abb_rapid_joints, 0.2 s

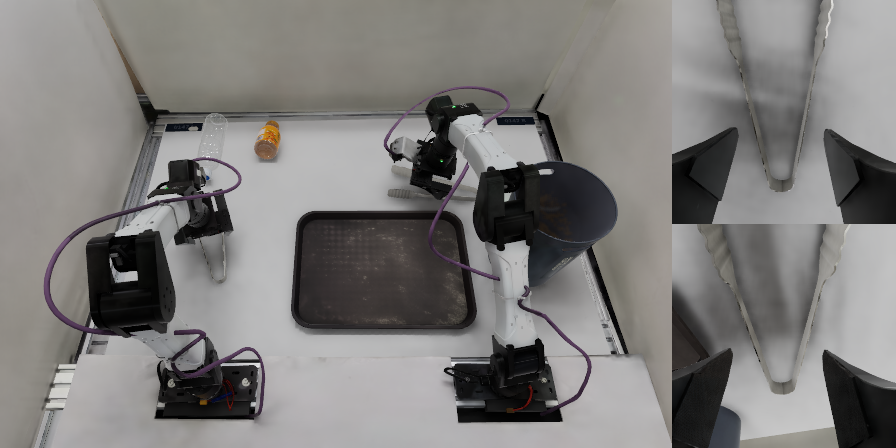R joints 11 139 124 -68 -7 -67, 483 -225 47, 10 15 -98, 97 -22 7, 78. L joints 6 94 57 -29 -4 -10, 335 343 54, 40 11 -91, 29 -96 1, 79. Camera -179 21 945, 52 2 -86, 0 -100 -2
T_ROB_R: MoveAbsJ [11.1,139.5,124.5,-67.7,-7.3,-66.7], vmax, fine, tool0;
T_ROB_R: g_MoveTo 78.1;
T_ROB_L: MoveAbsJ [5.7,93.8,57.1,-29.1,-4.0,-10.1], vmax, fine, tool0;
T_ROB_L: g_MoveTo 78.7;

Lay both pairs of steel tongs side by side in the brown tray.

T_ROB_R: MoveAbsJ [10.4,140.5,127.6,-70.3,-9.7,-68.3], vmax, fine, tool0;
T_ROB_R: g_MoveTo 78.0;
T_ROB_L: MoveAbsJ [5.6,93.8,57.3,-29.8,-4.7,-10.7], vmax, fine, tool0;
T_ROB_L: g_MoveTo 78.4;
